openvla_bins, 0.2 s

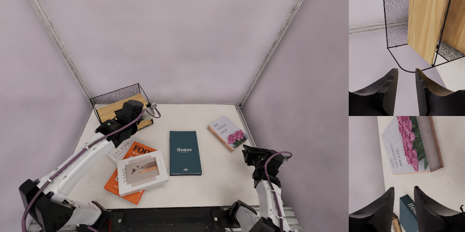R 383 177 786, 21 -32 92, 4 95 32, 28. L -245 -14 691, -27 -36 89, 26 86 43, 28. Camera 836, 3 -64 -77

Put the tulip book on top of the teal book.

136 127 138 136 135 139 82 128 128 128 128 128 128 80
